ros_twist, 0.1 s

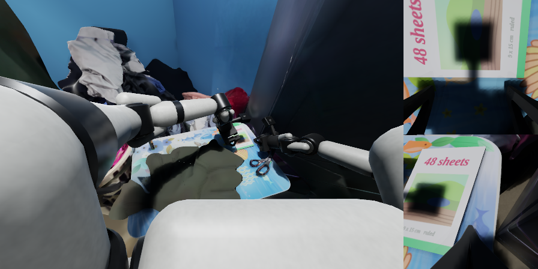R 513 -208 13, 62 42 -66, 45 -88 -14, 0. L 517 -80 24, 10 -34 -94, -96 -28 0, 80. Base. Camera 63 59 539, 68 -1 -73, 0 -100 1

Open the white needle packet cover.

right_twist: {linear: {x: 0.003, y: 0.001, z: 0.001}, angular: {x: -0.04, y: -0.03, z: -0.05}}
right_gripper: {position: 0.000}
left_twist: {linear: {x: 0.005, y: -0.002, z: -0.020}, angular: {x: 0.00, y: 0.00, z: 0.00}}
left_gripper: {position: 0.080}
cmd_vel: {linear: {x: 0.000, y: 0.000}, angular: {z: 0.00}}
